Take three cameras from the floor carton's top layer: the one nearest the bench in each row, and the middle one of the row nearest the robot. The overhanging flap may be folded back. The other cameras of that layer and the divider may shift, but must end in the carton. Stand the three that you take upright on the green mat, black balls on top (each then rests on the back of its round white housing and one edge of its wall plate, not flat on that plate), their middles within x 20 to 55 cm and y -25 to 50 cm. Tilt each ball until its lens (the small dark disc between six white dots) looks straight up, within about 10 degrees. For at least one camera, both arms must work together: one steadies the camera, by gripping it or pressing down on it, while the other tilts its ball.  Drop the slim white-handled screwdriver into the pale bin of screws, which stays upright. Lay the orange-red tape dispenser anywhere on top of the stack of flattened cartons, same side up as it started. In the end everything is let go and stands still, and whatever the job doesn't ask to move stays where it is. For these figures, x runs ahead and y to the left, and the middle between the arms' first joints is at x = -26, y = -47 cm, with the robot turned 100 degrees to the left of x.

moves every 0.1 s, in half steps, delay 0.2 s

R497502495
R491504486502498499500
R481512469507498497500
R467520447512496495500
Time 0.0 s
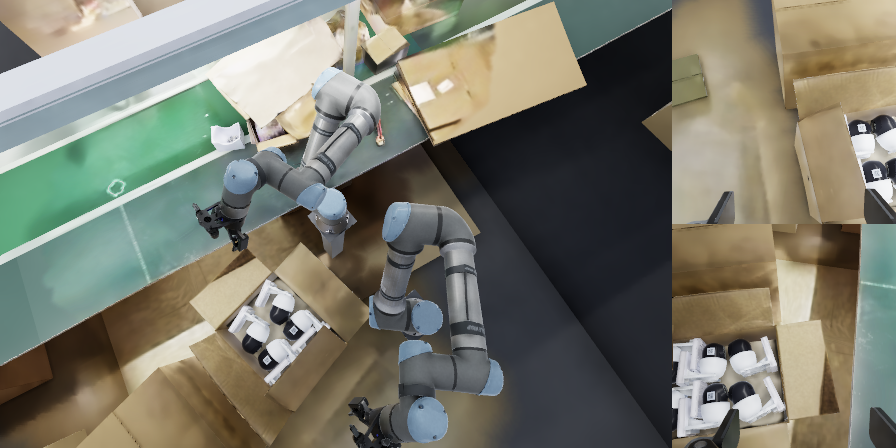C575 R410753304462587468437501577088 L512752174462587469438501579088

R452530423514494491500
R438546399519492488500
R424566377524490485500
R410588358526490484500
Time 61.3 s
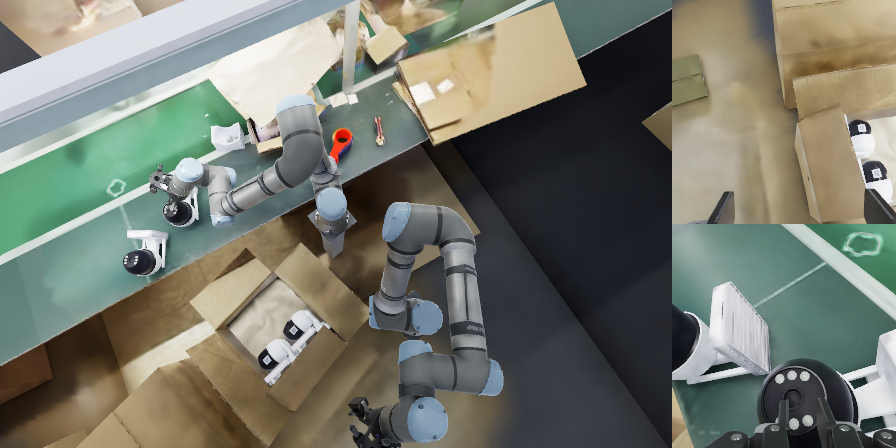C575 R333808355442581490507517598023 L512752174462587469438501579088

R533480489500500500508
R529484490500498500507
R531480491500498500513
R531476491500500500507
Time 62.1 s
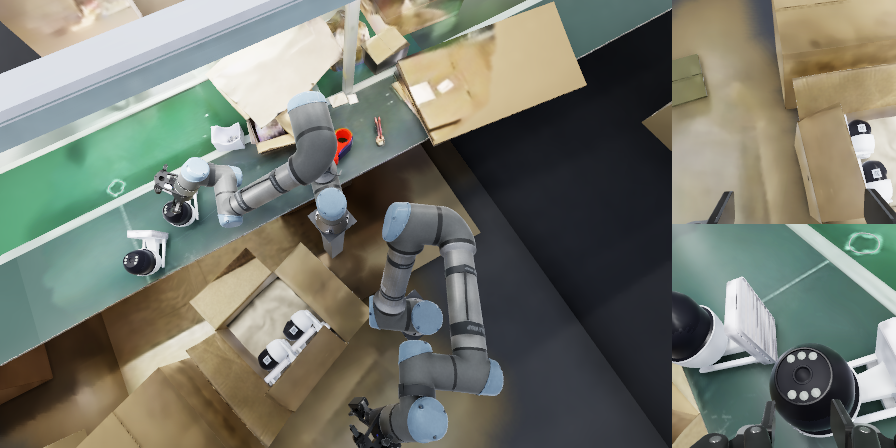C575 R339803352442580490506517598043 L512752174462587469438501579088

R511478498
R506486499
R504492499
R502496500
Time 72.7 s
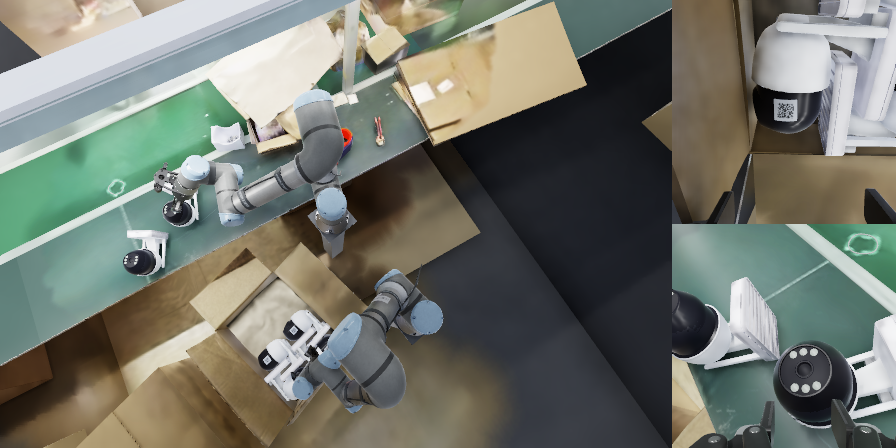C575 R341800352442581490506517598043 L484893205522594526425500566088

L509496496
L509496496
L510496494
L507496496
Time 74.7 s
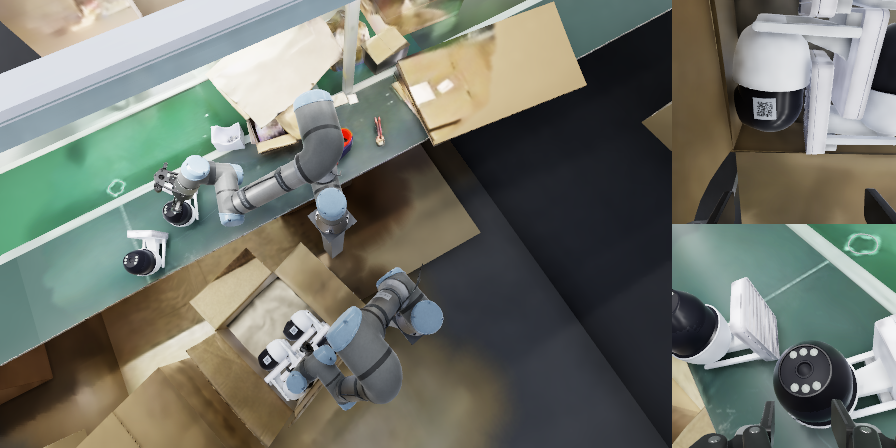C575 R341800352442581490506517598043 L476892211522594525425500566088

L492502508
L495502505
hold
hold
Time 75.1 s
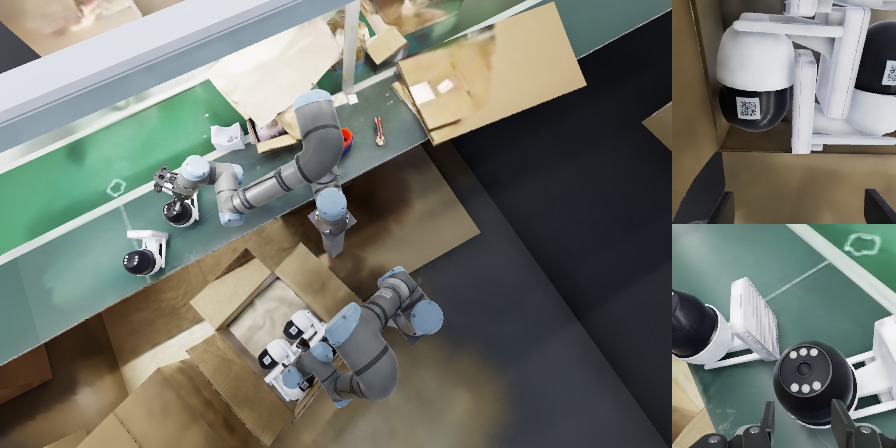C575 R341800352442581490506517598043 L474892214522594525425500566088

hold
L503500497
L503500497
L503500497
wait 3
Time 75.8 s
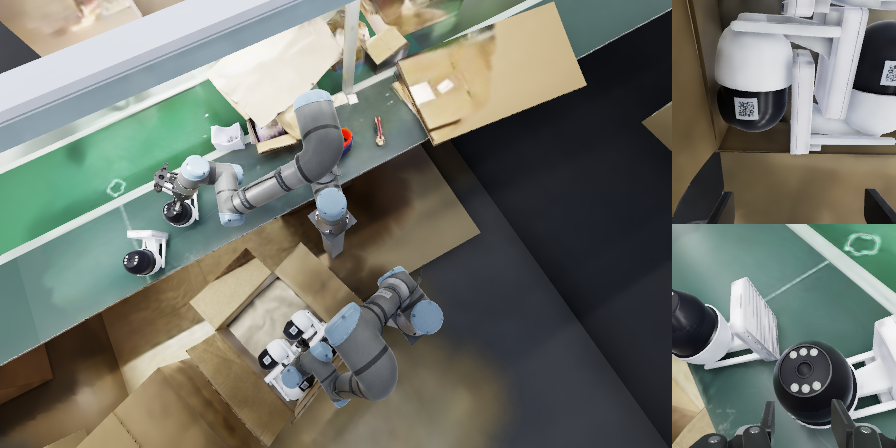C575 R341800352442581490506517598043 L474892214522594526425500566088

L502530509505502495500
L506600528517502490500
L517668551528504484500
L523686561531504483500
L519652550526504488500
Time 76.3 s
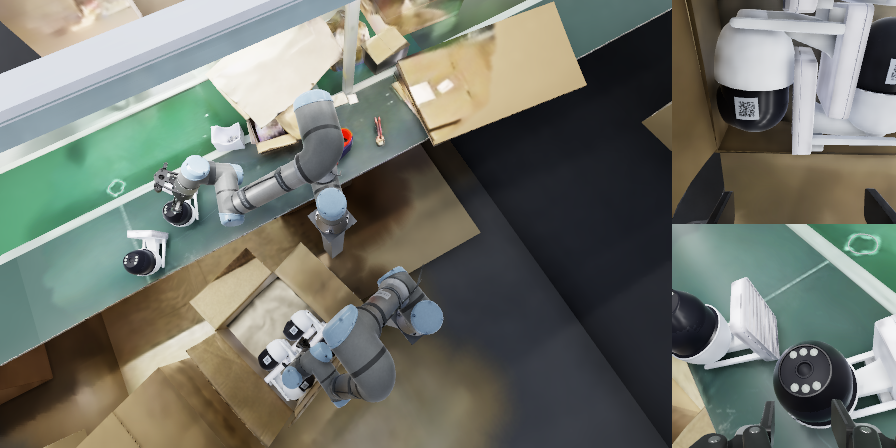C575 R341800352442581490506517598043 L475899215525592529425499566088

L516602537516502492500
L509558523509502496500
L503528513
L501514506
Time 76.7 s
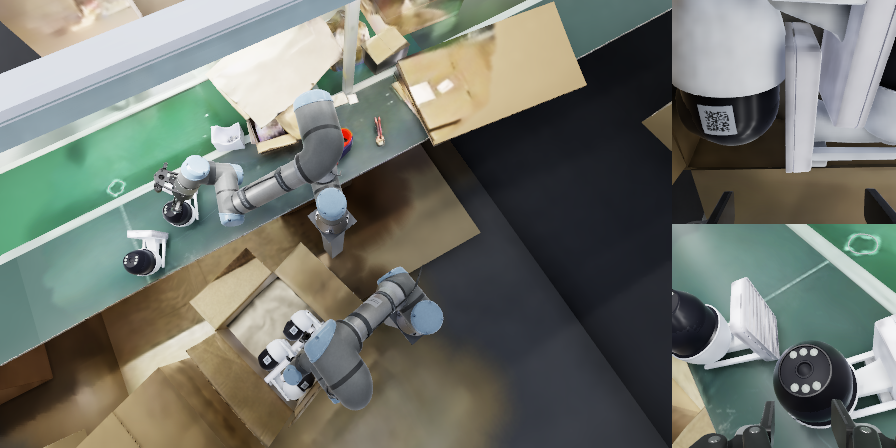C575 R341800352442581490506517598043 L477916220530588538426497567088

L499506504
L498502501
hold
hold
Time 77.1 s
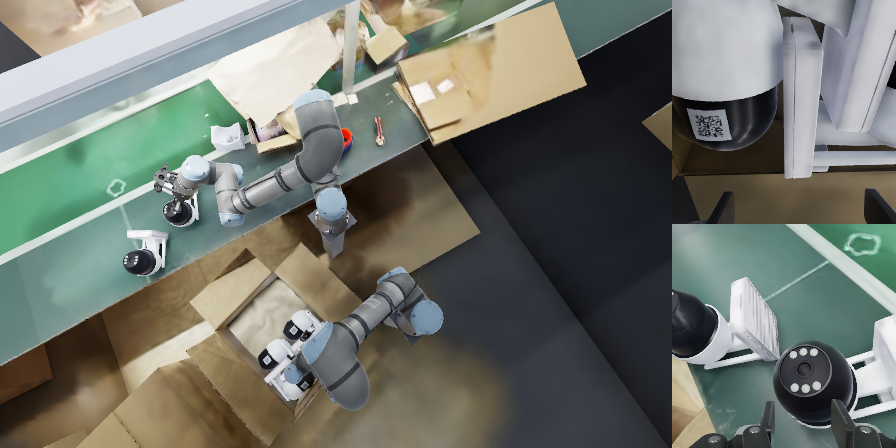C575 R341800352442581490506517598043 L478918221530587538426496567088

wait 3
L500510500500498500460
L500520502500498500460
L498530501500498500460
L499540504
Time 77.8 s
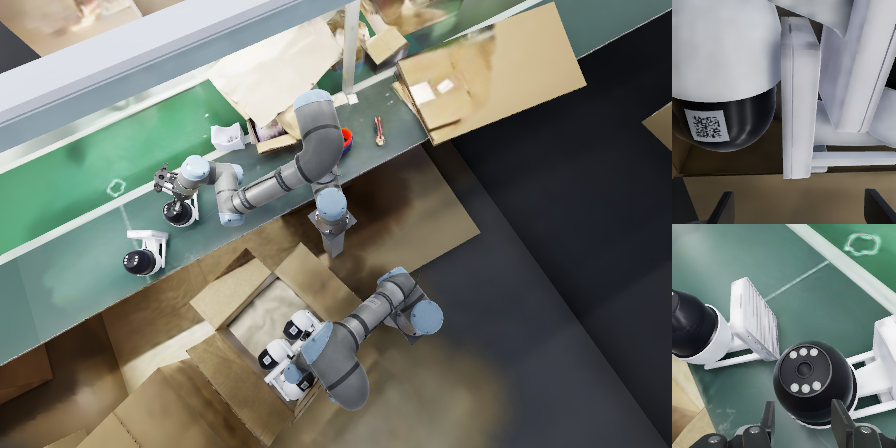C575 R341800352442581490506517598043 L477918221530587538426496567087

L499544504500498500466
L499546504500500500481
L500546502500500500491
L500546502500500500491
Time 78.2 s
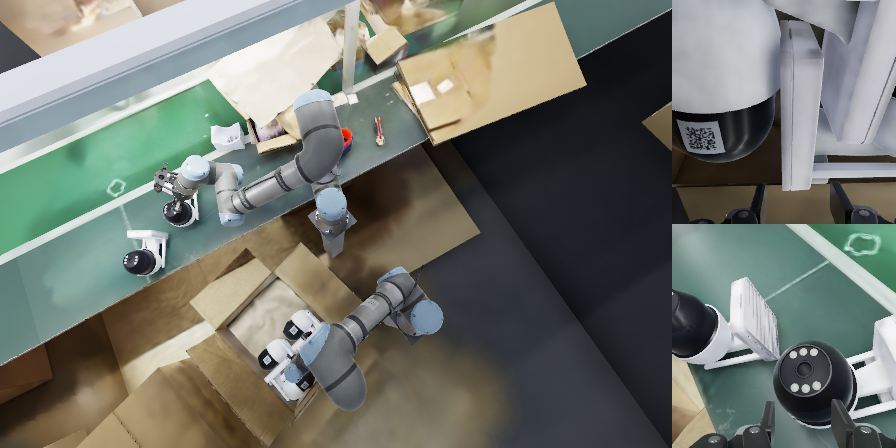C575 R341800352442581490506517598043 L477922222530587539426496567047

L500536502
L500534502
L500532502
L500530502
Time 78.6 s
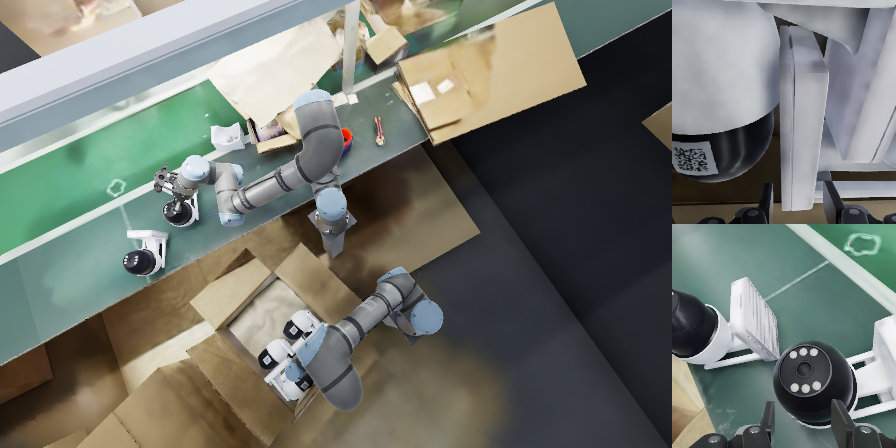C575 R341800352442581490506517598043 L477927222530587539426496567038

L500530502
L500528502
L500528500
L500524500
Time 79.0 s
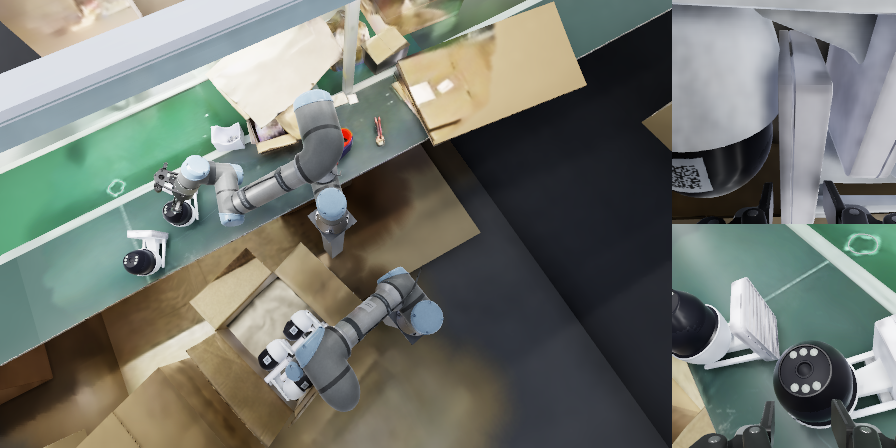C575 R341800352442581490506517598043 L477931222530587539426496567038

L500522500
L500522500
L500520502
L500518502
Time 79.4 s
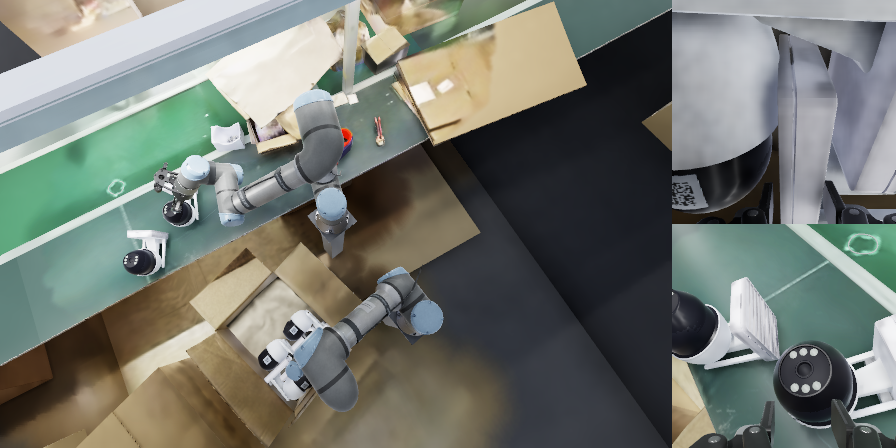C575 R341800352442581490506517598043 L477933222530587539426496567038

L500518502
L500516502
L502514500
L502510500
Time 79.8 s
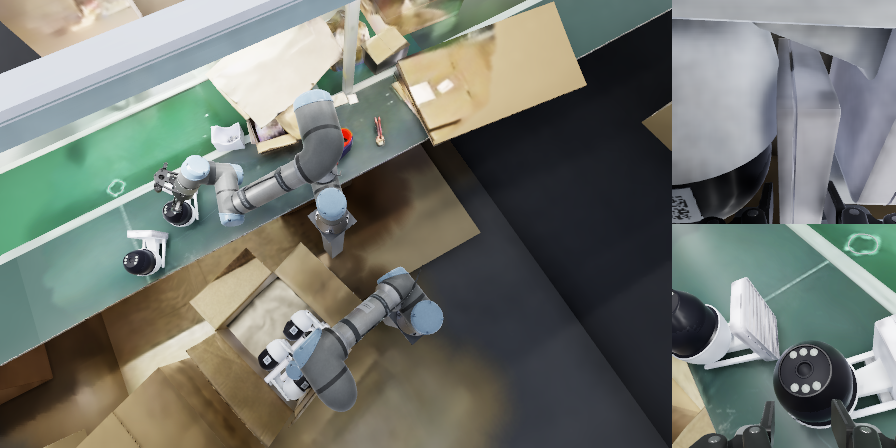C575 R341800352442581490506517598043 L477935222530587539426496567038

L502506500
L502504500500500498462
L500504500500500498462
L500504500500500500462
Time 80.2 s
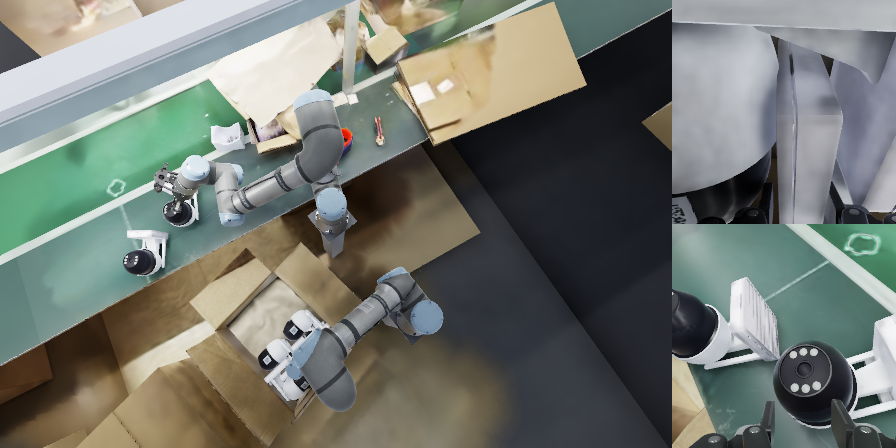C575 R341800352442581490506517598043 L477936222530587539426496567038

hold
L504502499500500500470
L504502499500500500470
L504502499500500500470
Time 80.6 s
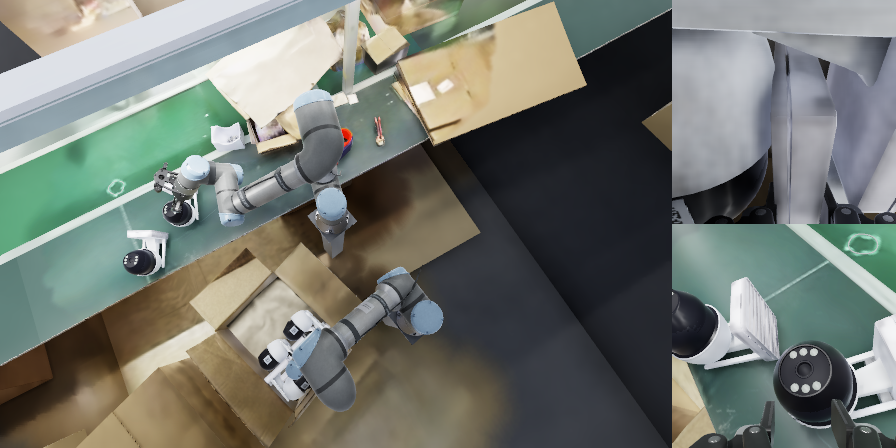C575 R341800352442581490506517598043 L476936222530587539426496567030

L504502499
L504502499
L504502499
L504502499
L504502499
L504502499
L504502499
L504502499
L504502499
L504502499
L504490499
L504478499
L504478499
L502480499500500498473
L500486498500500500475
L500492498500500500475
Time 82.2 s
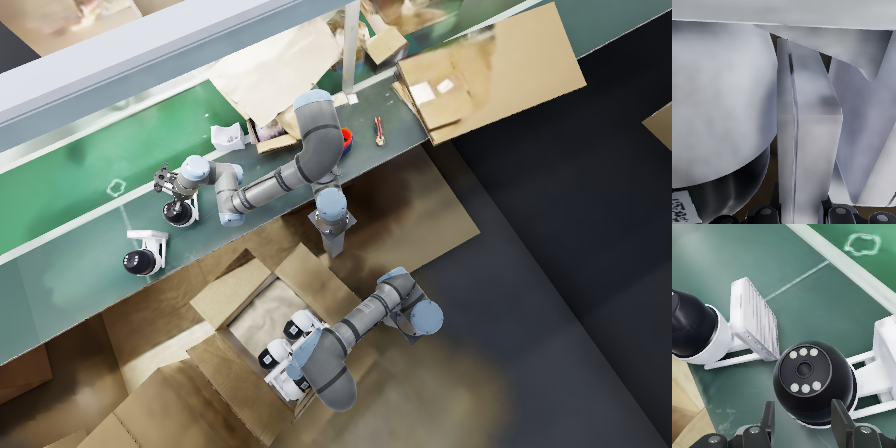C575 R341800352442581490506517598043 L477935223530587539426496567025

L500496498500500500475
hold
hold
hold
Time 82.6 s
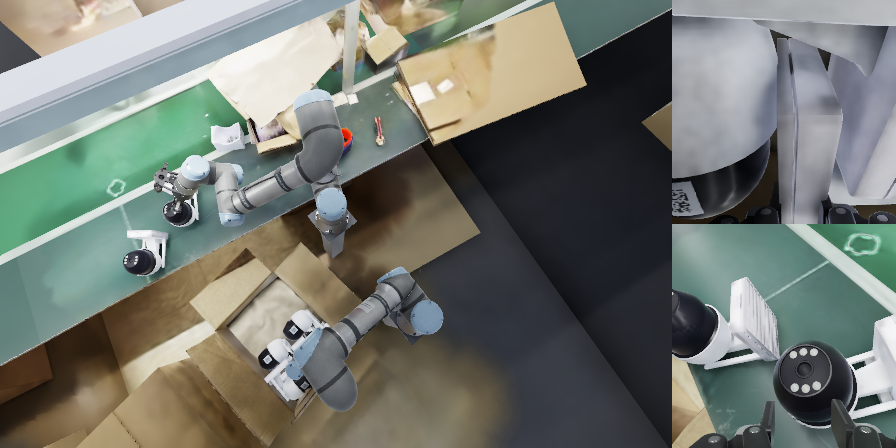C575 R341800352442581490506517598043 L477934222530587539426496567025

L497468497
L495404495
L497340497
L502326500
L503360503
L505408505
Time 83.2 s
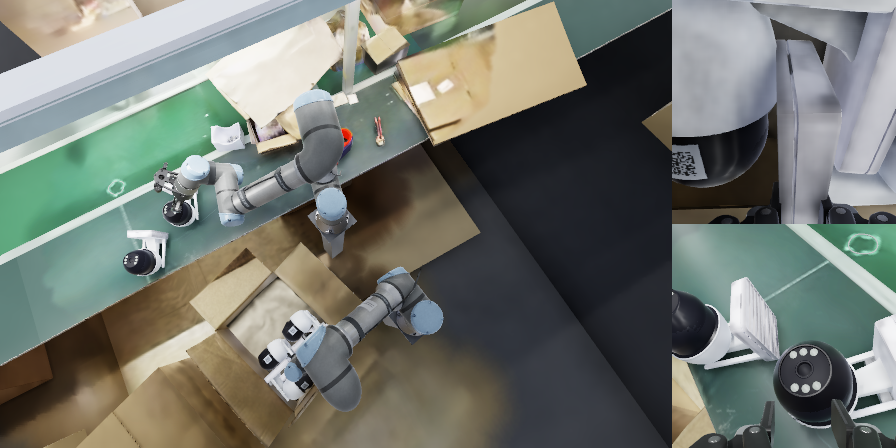C575 R341800352442581490506517598043 L476921222530587539426496567025

L503450505
L501476502
L500492502
hold
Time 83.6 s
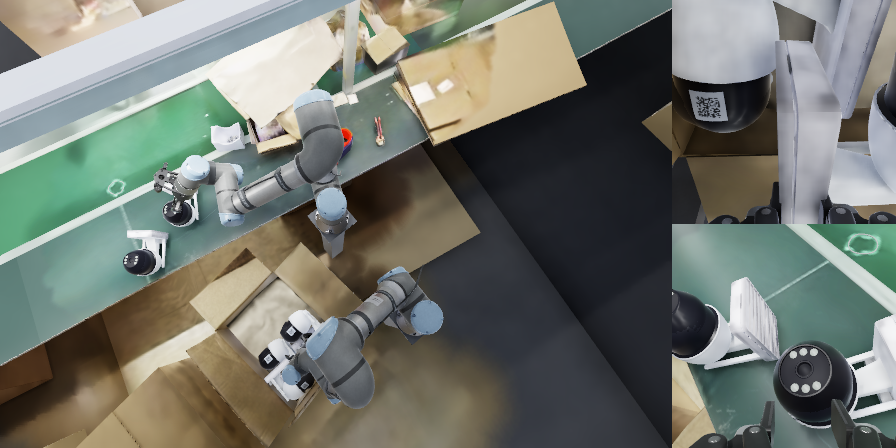C575 R341800352442581490506517598043 L477910222530587539426496567025

L498508500
L498510500
L498510500
L498510500
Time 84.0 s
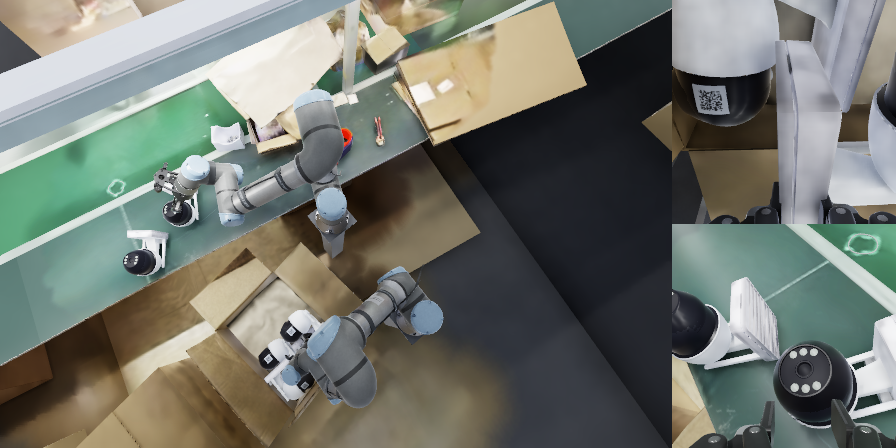C575 R341800352442581490506517598043 L477909222530587539426496567025

L500506500
hold
hold
hold
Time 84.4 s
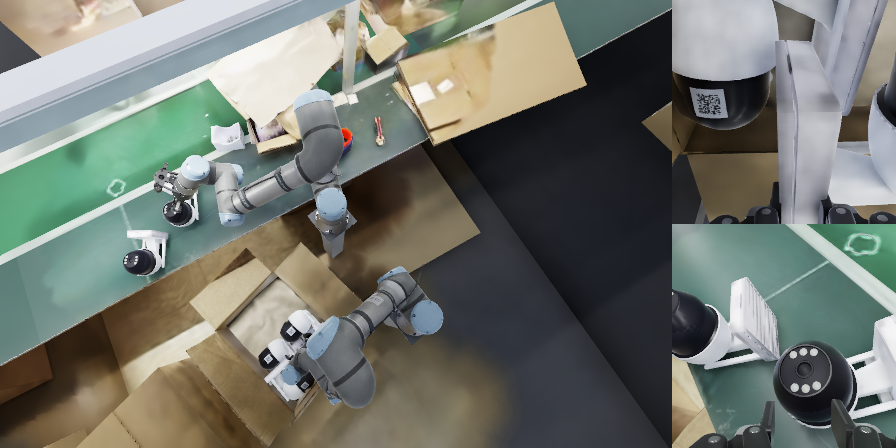C575 R341800352442581490506517598043 L477910222530587539426496567025

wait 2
L497488497
L486458489497500503490
L472414479493500511490
L458360468488500516490
L449310463484500523490
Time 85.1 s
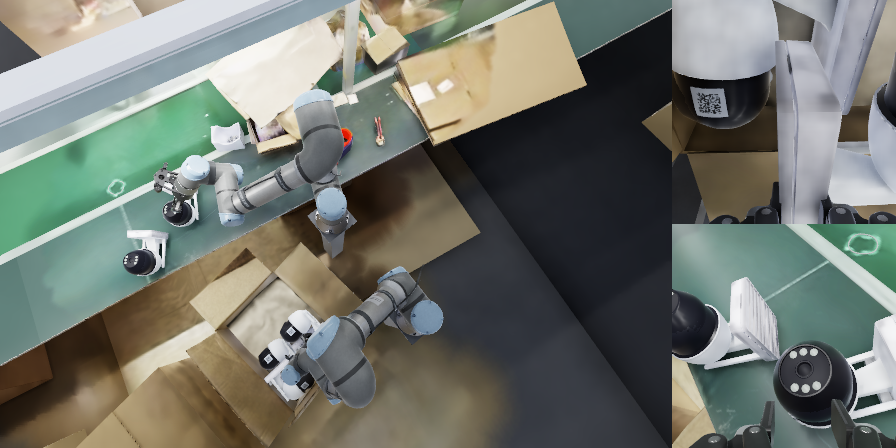C575 R341800352442581490506517598043 L476907222530587538426496567025

L450268461479500526490
L458238468477500529490
L472290479482500524490
L484284488482500524490
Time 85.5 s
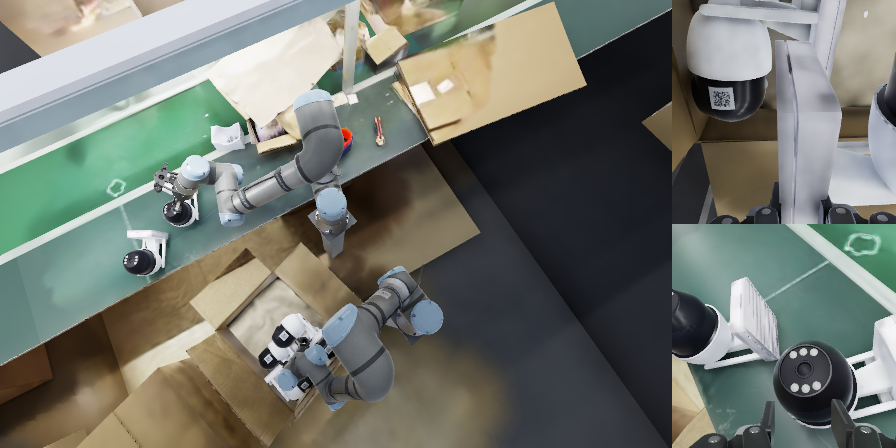C575 R341800352442581490506517598043 L470884217521592532426493567025

L499284498481500526490
L509280506479500526490
L518288512481500526490
L523316516482500523490
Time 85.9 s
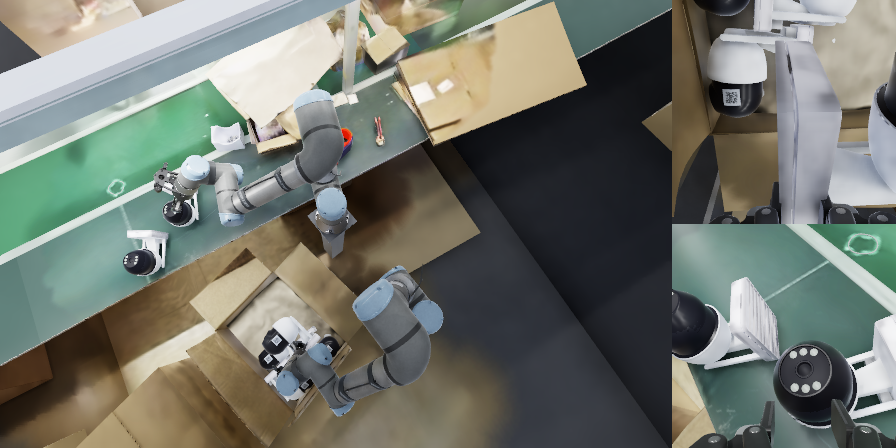C575 R341800352442581490506517598043 L468858216511596525427491568025

L521362515488500518490
L516410512491500512490
L511448507494500507490
L505474503
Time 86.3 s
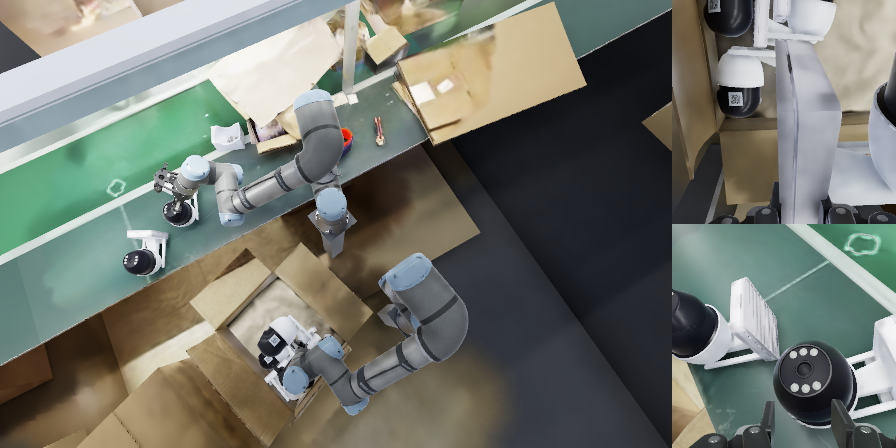C575 R341800352442581490506517598043 L470837217502598518428489569025

L503488503
L502494500
hold
hold
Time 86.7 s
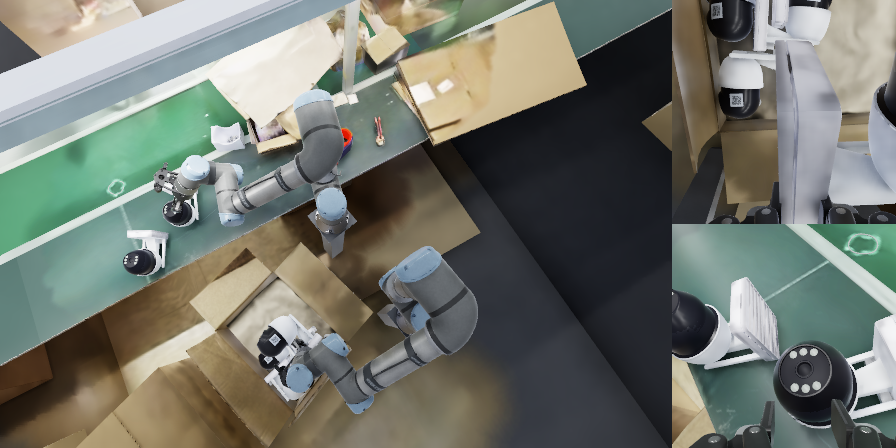C575 R341800352442581490506517598043 L471834218501599517428489569025

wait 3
L492500500
L469502499497506505490
L434502499491514510490
L389502501483524519490
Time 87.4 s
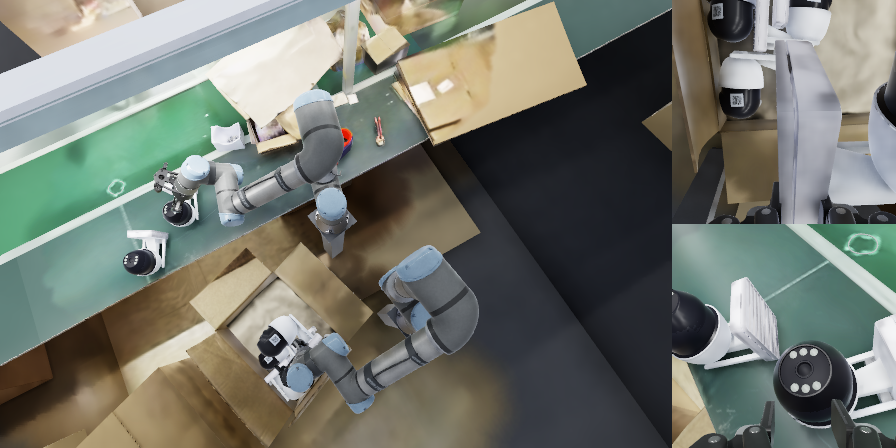C575 R341800352442581490506517598043 L471833218501599517428489569025

L342502508478534526490
L295500524471544534490
L252500548468552542490
L298500545473544535490
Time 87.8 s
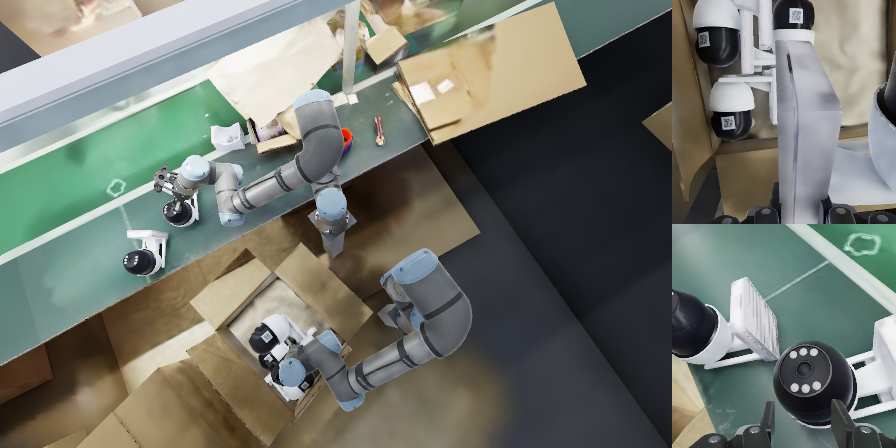C575 R341800352442581490506517598043 L457834218494599510437489577025

L275500574472548541490
L256502611471554545490
L302502597477542538490
L276502638473550545490
